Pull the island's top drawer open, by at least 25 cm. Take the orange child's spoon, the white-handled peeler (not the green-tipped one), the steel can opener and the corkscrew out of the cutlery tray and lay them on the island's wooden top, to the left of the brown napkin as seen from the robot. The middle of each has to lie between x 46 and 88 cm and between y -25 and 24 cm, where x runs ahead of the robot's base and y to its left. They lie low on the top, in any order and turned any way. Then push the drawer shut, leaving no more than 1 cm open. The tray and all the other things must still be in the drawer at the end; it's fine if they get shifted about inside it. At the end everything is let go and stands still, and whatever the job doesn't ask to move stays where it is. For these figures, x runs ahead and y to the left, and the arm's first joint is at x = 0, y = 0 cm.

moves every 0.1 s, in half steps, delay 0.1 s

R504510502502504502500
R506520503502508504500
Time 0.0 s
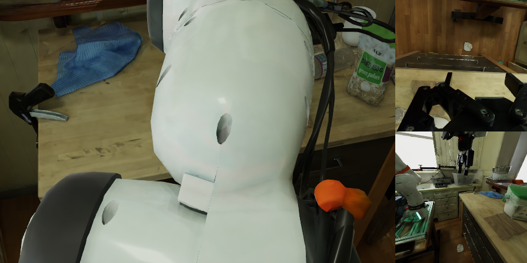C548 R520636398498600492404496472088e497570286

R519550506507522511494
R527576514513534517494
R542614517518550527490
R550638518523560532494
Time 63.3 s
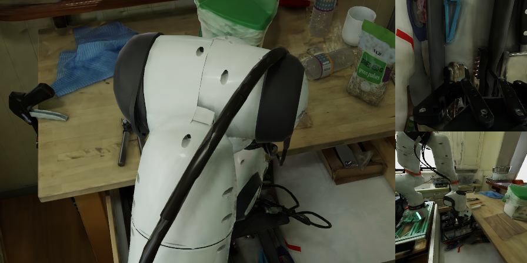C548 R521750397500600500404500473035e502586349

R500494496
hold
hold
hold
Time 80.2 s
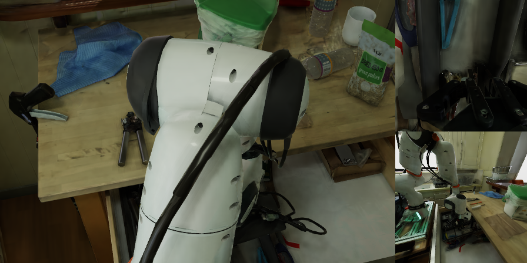C548 R520758398499600500404499471024e504592356

R504518500
R504518500
R504518500
R504518500
R504518500
R504518500
R504518500
R504518500
R504518500
R504518500
R504518500
R504518500
R504518500
R506516499
R508514501
R510514501
R512514503
R512516503
R512516503
R512518503498502500514
R512518503498502498507
R512520503498502498507
R506520499
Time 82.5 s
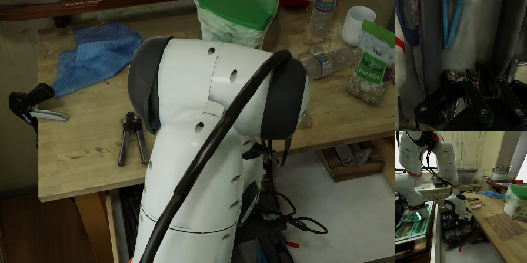C548 R521758398500600500404500471030e505592356

R502512498
R502508496
R502508496
R502508496
R502508496
R502508496
R502508496498500500470
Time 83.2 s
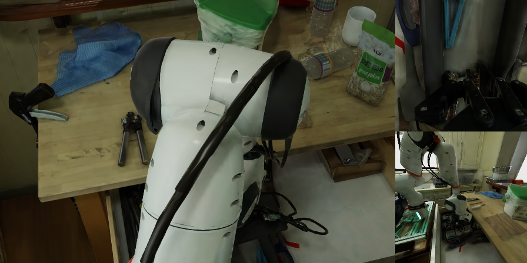C548 R521759399500600500404500471030e505593357

R502508496498500500470
R501510494498500500474
R501510494498500500476
R501510494498500500476
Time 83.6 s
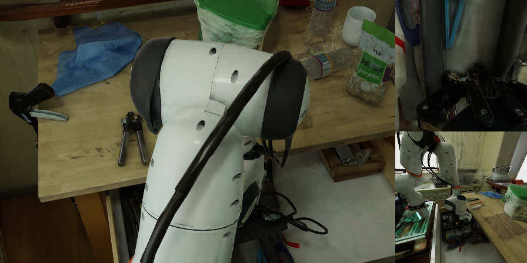C548 R521759399500600500404500471024e504592356

R501510494498500500476
R501510494
R501510494
R501510494
R501510494
R501510494
R501510494
R501510494
R501510494
R501510494
R501510494
R501510494
R501510494
R501510494
R501510494
R501510494
R501510494
R501510494
R501494494
R501480494
R501440492
R501400488
R500344480
R496298472
R487268461
R480256450
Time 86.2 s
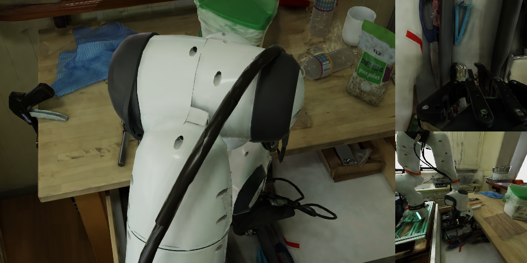C548 R524744399501600499405501470024e500584345

R475270442502504504490
R475290440502506504490
R477338444502506502490
R482382451
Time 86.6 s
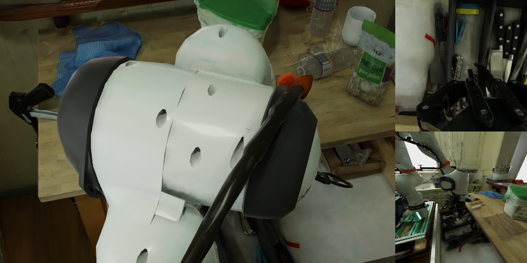C548 R523714396500600499405500469024e496570316

R487430461
R493462466
R496478472
R498484476
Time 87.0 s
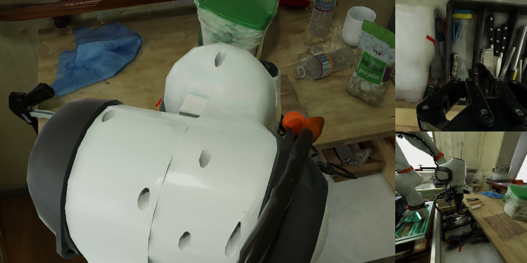C548 R521704393500600500405500470024e494569302

R500484478
R500482480
R499482484
R499484488
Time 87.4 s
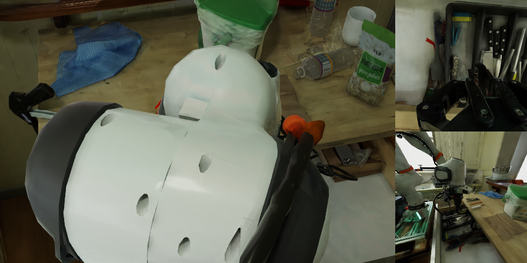C548 R521704392500600499404500471024e494569300

R497490492
R498496496
hold
R500504502
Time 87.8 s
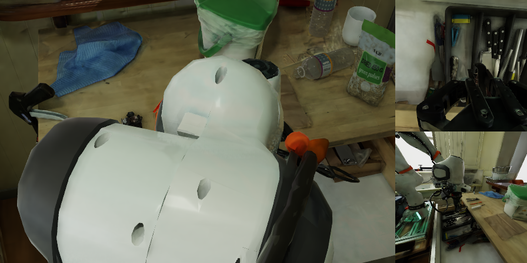C548 R521702390500600500404500472024e494569297

R500504504
R500504504
R501504506
R501504506
R501504506
R501504506
R501502506
R501502506
R501500506
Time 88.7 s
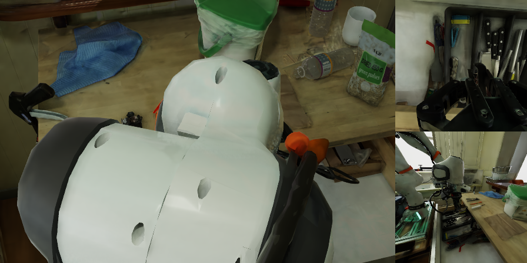C548 R521702390500600499404500472024e494569297

R501500506
R500500504
R500500504
hold
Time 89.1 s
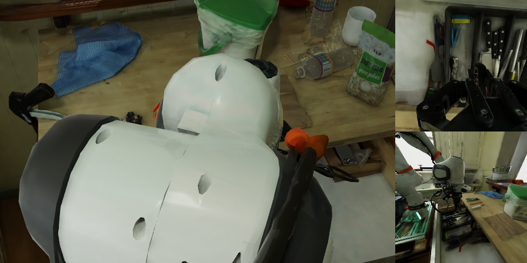C548 R521702390500600499404500472024e494569298

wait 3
R497500514
R495498531
R488498573
R481500612
R473502655
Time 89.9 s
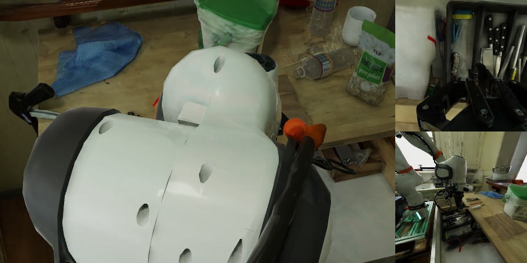C548 R521701396501600500404501471024e494569302

R469506683498504502490
R468514689496504502490
R470520685492504503490
R475542649492504503490
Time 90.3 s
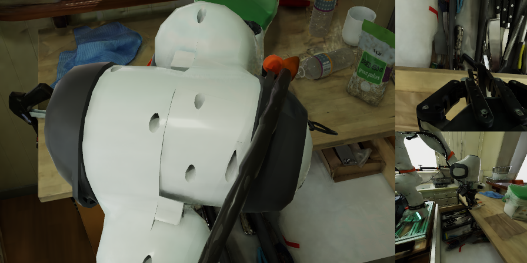C548 R517699420501600503404502472024e494571319

R480558616492502503490
R486568571492502503490
R489568541492502505490
R490556523496502504490
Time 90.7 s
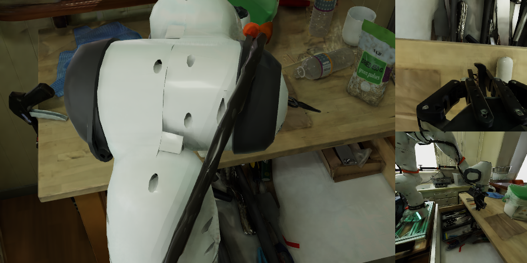C548 R515708437502600500404502472024e493578338

R491544513
R491528511
R491516507
R491506507
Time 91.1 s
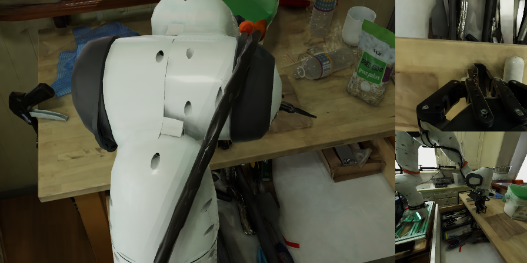C548 R515713438502600499404501472024e493581343

R490504505
R490504505500502504518
R490504505500502504518
R494504503500500504518
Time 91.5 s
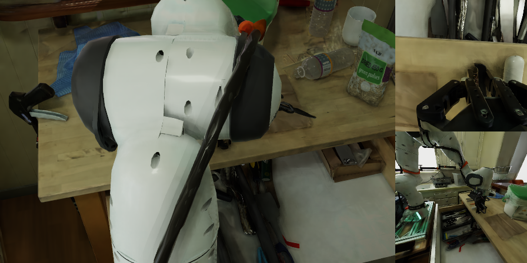C548 R514713439501600499404501473028e493581343

R498504502500500502510
R502504500
R504502500
hold
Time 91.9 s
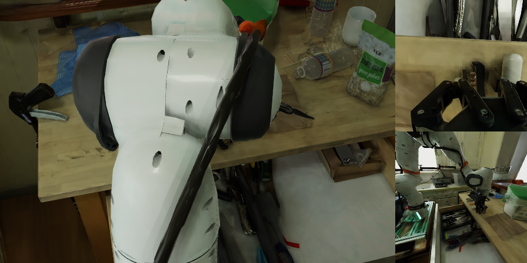C548 R513713439500600499404500474042e493581344

hold
hold
hold
hold
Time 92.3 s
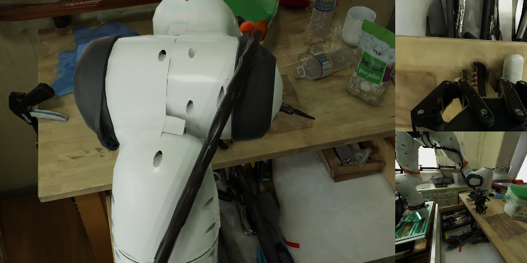C548 R514713439500600499404500473042e493581344

R500486500
R500472500500502500500
R503442492500504502500
R508414481498506502500
R533418441496510502494
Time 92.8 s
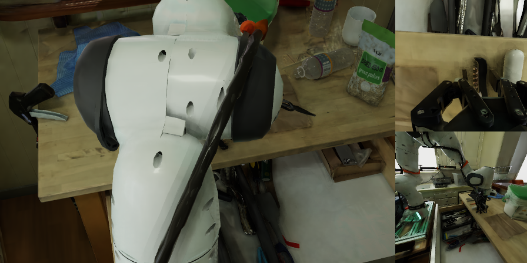C548 R514710441500600501404500473042e494580341

R558430407494512504494
R587462364492514503500
R602486335492514505500
R605502316492512505494
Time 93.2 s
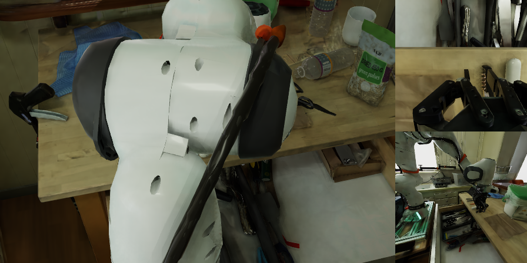C548 R526703430498600500402498480036e496576333

R603506313494512504494
R593510313498510502500
R585512316500510502500
R575516315500510502495
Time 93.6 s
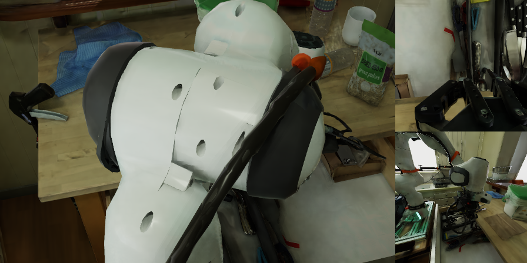C548 R544706405496600497401495487030e500572322

R569518316500510502495
R565518318500510502490
R563520320502510502494
R563520322502510502500
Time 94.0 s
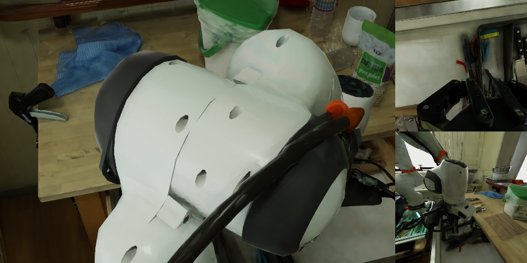C548 R558711378494600495400494494018e502571313

R563522324502510502500
R560528332502510504494
R557532341502510504494
R540556378502506502500
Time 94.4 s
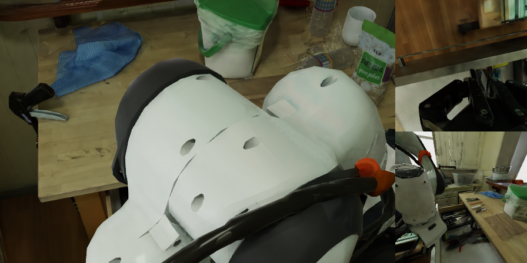C548 R569715355492600495400492499015e504570308

R527582411
R508608451
R500628474
R497636484494500501500
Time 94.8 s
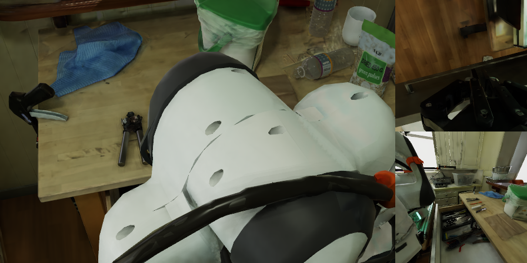C548 R574725343491600500400491502012e509572313

R497638490492498499500
R502616498494498501500
R506592503
R508556517506498503500
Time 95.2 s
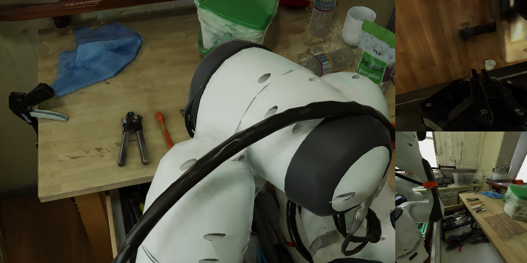C548 R572746342491600497400491502012e520582332

R506530528512500505500
R503508536516500505500
R501496538516500505500
R496492547514500505500
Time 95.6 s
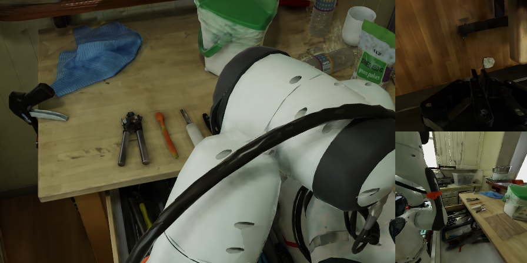C548 R572750345489599501401489501012e526586335

R491490559514500505500
R482490590517498507500
R476488614519498508500
R470488639521498510500
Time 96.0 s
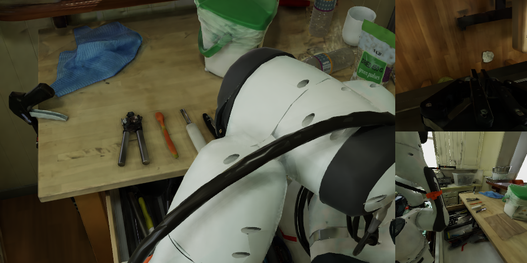C548 R571750352488599507401488499012e527586335

R467488651523498512500
R465488658523498512500
R465488656523500512500
R466488647523500512500
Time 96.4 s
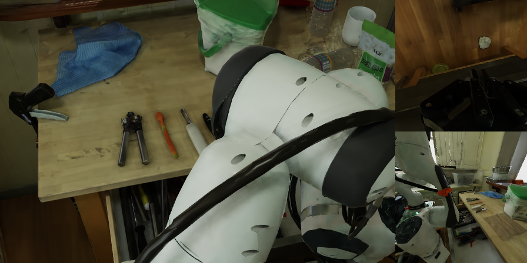C548 R567750370485598516401485497012e527587337

R466492641521500512500
R469496631519498510500
R470498625517498511500
R472500617517498511500
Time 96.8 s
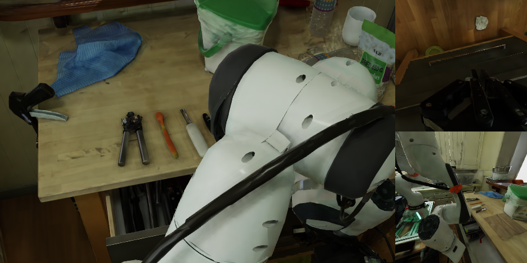C548 R561748394481594527402481495012e527590341

R471500613515498511500
R473500607515498511500
R473500603513498509500
R474500597513498509500
